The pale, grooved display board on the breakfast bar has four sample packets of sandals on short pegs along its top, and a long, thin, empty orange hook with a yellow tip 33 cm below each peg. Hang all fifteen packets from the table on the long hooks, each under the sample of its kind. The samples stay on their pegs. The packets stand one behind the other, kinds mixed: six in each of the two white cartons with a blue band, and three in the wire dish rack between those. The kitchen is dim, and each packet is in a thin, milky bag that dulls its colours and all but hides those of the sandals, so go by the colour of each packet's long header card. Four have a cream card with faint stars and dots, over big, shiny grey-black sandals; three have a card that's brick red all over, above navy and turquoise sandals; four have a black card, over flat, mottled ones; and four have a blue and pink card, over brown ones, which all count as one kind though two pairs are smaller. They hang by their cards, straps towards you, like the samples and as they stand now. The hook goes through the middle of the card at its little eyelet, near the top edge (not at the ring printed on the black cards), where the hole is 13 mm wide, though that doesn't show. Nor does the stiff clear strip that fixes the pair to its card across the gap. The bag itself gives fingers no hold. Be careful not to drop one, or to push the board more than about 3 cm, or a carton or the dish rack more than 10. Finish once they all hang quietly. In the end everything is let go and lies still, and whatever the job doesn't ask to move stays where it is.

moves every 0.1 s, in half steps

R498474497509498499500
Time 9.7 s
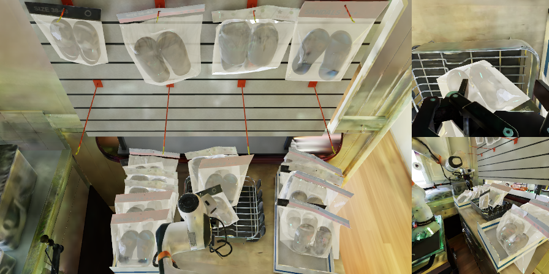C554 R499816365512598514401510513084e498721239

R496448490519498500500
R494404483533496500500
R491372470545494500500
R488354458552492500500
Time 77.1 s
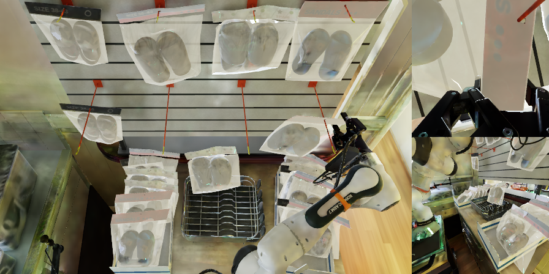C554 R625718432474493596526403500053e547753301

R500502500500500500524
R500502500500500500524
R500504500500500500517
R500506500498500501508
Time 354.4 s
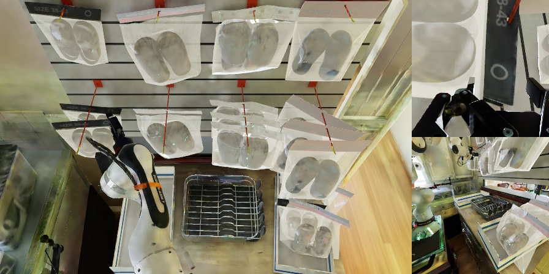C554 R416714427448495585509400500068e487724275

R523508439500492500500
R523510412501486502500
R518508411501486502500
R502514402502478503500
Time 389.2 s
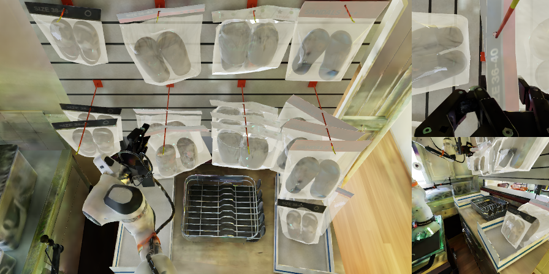C554 R453712415537499593501600500041e492720255

R492496536
R493496530
R494494525
R494494525
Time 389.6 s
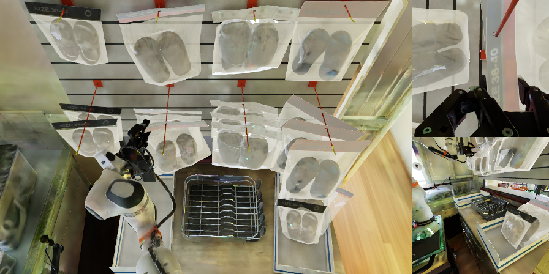C554 R453712419536499593500600501041e492721259

R496496524
R496496524
R495498522
R495498515
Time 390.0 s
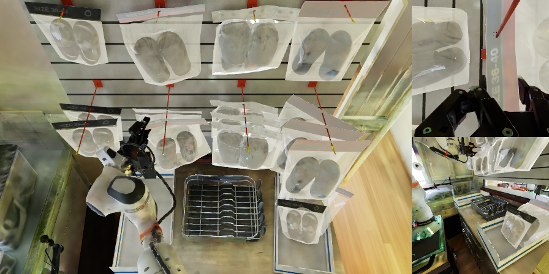C554 R453712422536499593500600501041e493721262

R495498510
R494496506
R495496503
R494496501
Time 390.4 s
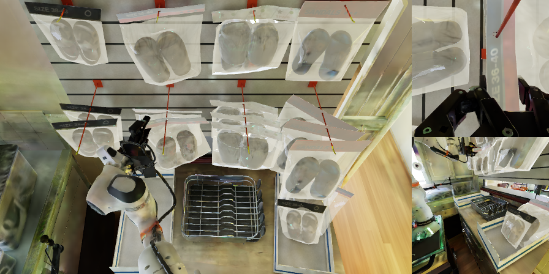C554 R453711423536499593500600501041e493721263

R494498501
R494500501
R494500501
R496500500
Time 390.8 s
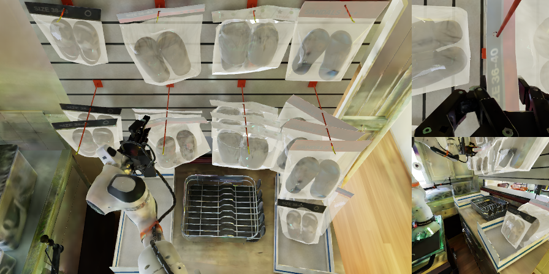C554 R453711423535499594499600501041e493721263

R496500500
hold
hold
hold
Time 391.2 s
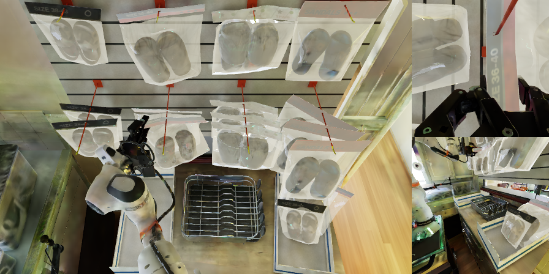C554 R452711423535499594499600501041e493721263

hold
R503500498
R503500498
R503500498499500498524
R503500498499500498524
R503500498499500498524
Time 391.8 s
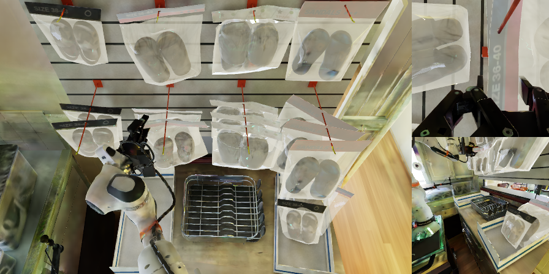C554 R452711423535499594500600501052e493721263

R502502499500500500517
R502504499498500501508
R502506499
R501506497
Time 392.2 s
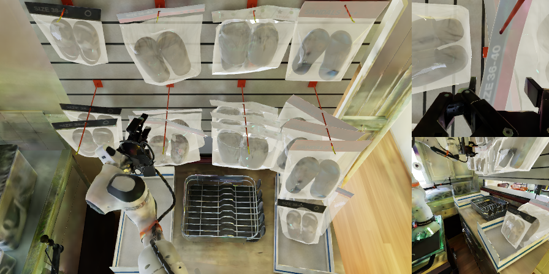C554 R452711423535499594501600501064e493721263

R501506497
R501506497
R501506497
R502506499
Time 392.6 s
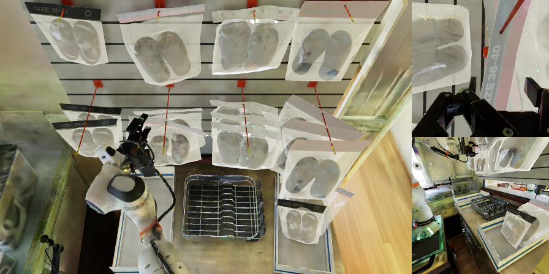C554 R452711423535499594501600501064e493721263

R501506497
R495506484
R490504469
R486506440
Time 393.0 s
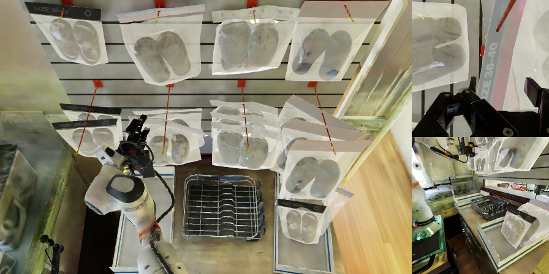C554 R451712422534500594500600500064e493721262

R488508413502504499500
R494506423502506499500
R508516415502510499500
R515526411503514501500
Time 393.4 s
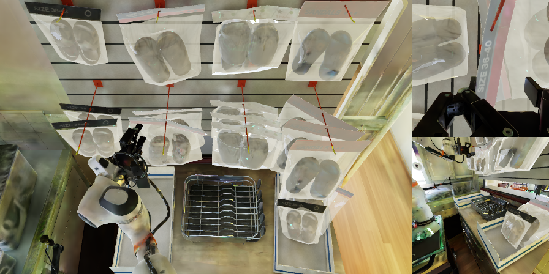C554 R449713412536501593500600499064e492720254

R518532408503514501500
R520534400504516502500
R522536396504516502500
R524534398505516504500
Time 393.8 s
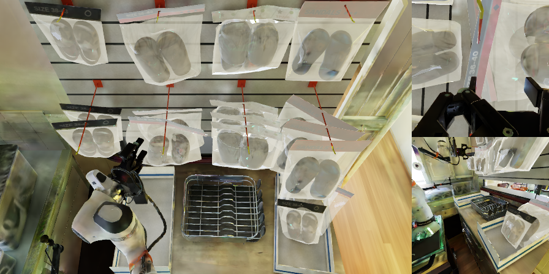C554 R450718400542502591501600497064e492721244

R537536404506518506500
R552536409505518508500
R551532423505516508500
R565530434504516510500
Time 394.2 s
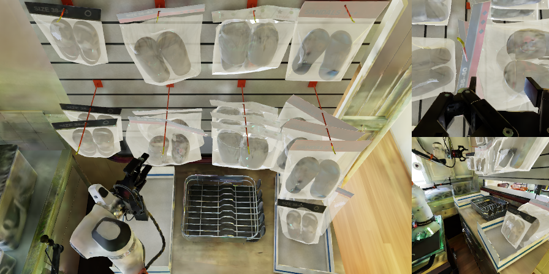C554 R456724389548504587499600497064e492723234

R577530442503516512500
R581528449504516514500
R585530451503516517500e522514448
R584530453503516517500e521514451
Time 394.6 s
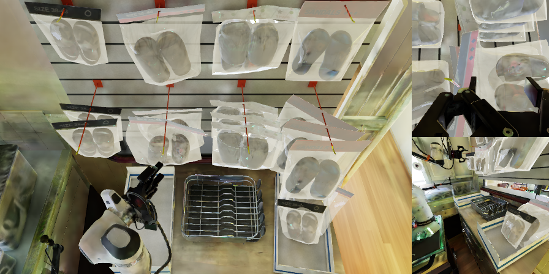C554 R468729383555508583492600495064e494724227

R577530457503516517500
R555522463506512513500
R545518467506510513500
R539516471506510510500
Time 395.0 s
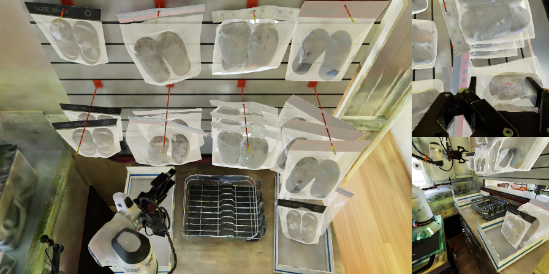C554 R477733380559512580486599495064e496726222

R535514473506510510500
R533512477506508510500
R527508479505508508500
R522506482505506508500
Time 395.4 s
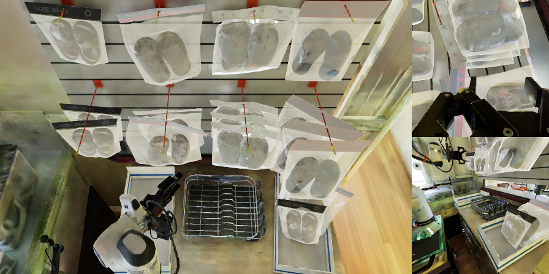C554 R482735377561514578483598496064e497727220

R517504482506506506500
R515504483506506506500
R515504483506506506500
R515502483506504506500
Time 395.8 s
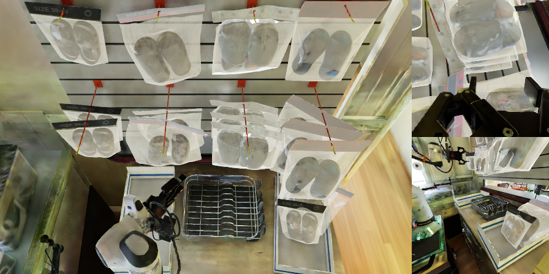C554 R485736376563515576481598496064e497727219

R510500486506504506500
R505498490507502503500
R501496490507502503500
R497496492507502503500
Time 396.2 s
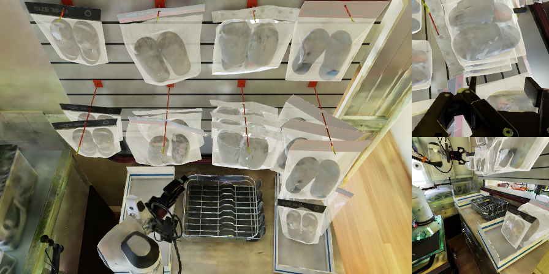C554 R486737376563516576480598496064e497728218

R497494492507502503500
R497494492507502503500
R499494494
R499496494
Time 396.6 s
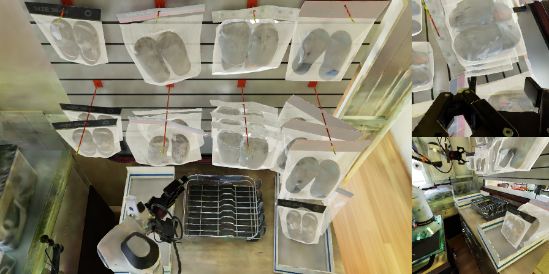C554 R486736375563515576478598498064e497728218

R498498497
hold
hold
hold
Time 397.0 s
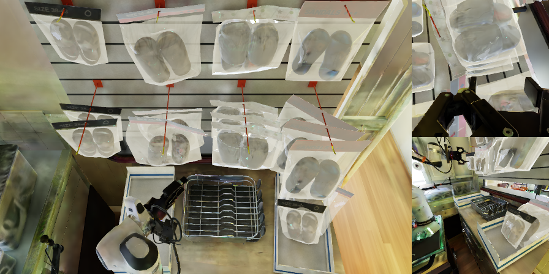C554 R486736374564515576478598499064e497728217

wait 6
R505500504e498500501
R516510507498504504500e493498504
R532524510494508509500e489496509
R549542514489514516500e482494516
R566562518485520526500e475492525
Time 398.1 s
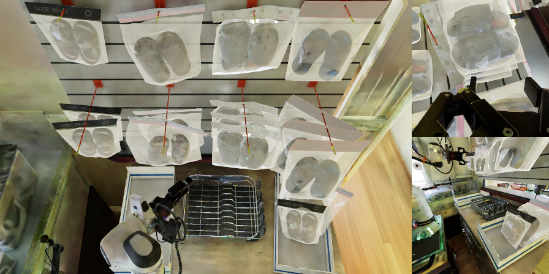C554 R491739375567518572475597499064e496728218

R579578521482524532500e471488532
R589588522480528540500e467486542
R598598521479532546500e465484550
R603602521481536552500e465484557
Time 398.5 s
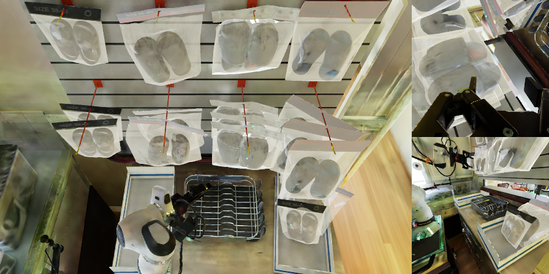C554 R507753375573538557456590497064e491726222

R607604520483538556500e466482566
R608606518486540561500e468482574
R610606514489542566500e474482580
R611604511494546570500e481482583
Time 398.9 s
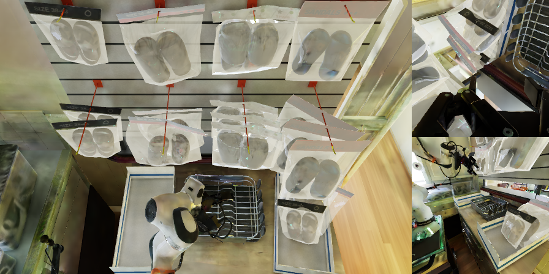C554 R526771374569563535431572507064e486724231

R611598508498548572500e489482587
R610592507503550573500e497484589
R610584507511552574500e507484590
R610574507518554574500e516486586
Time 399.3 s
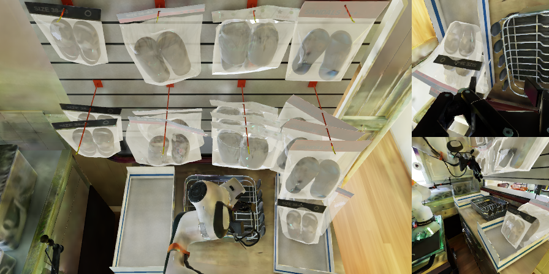C554 R545787370549585517415542533064e484722242

R611562508524556572500e526488583
R614550509529558569500e534488580
R620540510534560566500e542490575
R624528510538560561500e548492569
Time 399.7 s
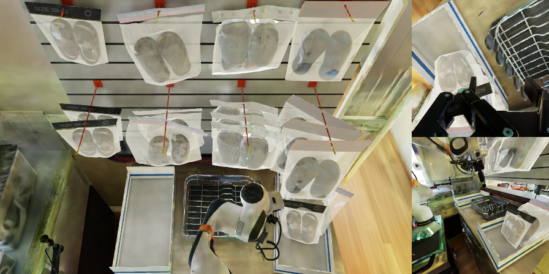C554 R562797366521596516424506565064e488721252

R630518508542560556500e554494560
R634508503545558552500e557496554
R638500499546558547500e561496545
R641492495547556541500e561498537
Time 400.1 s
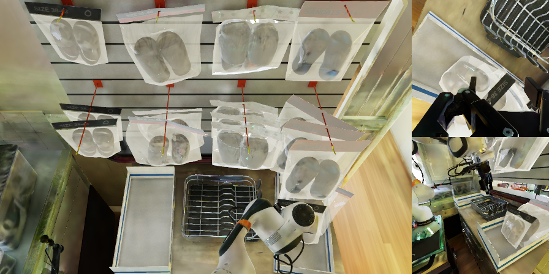C554 R581801362502595532453473584064e494720259

R642486489546554535500e560498528
R637480485544550529500e559500522
R632478481541548524500e554500515
R621476479538542519500e550500511
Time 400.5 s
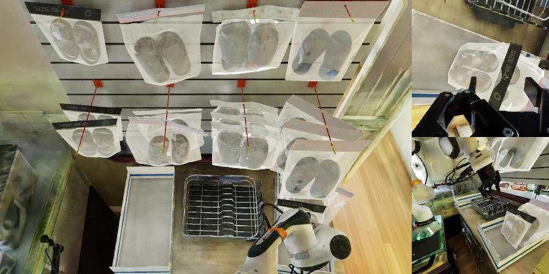C554 R600800357498587549485451586064e501720262

R609476479535536514500e545502507
R595476483530530510500e538502504
R578478489525524506500e531502504
R559482496520516502500e524502501
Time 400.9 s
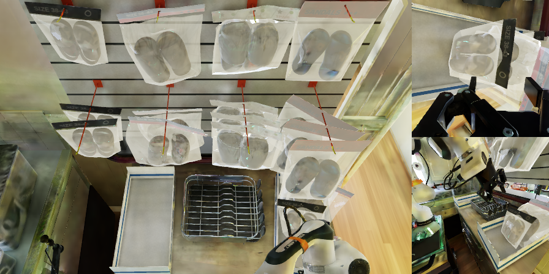C554 R611799352500580559503441580064e505720263

R541484505513508499500e517502501
R530486510510504496500
R524486511508502495500
R522486510508502495500
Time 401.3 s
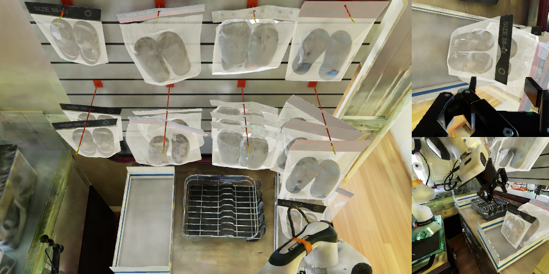C554 R613799352501579561505439579064e506720263

R524486508507502493500
R525486506507502493500
R519490504506500494500
R514494503
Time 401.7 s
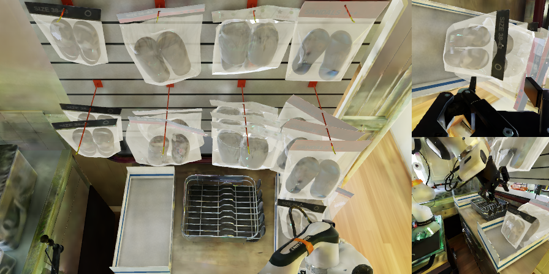C554 R615797352503578563504437577064e506720263

R507498503
R504500502
hold
hold
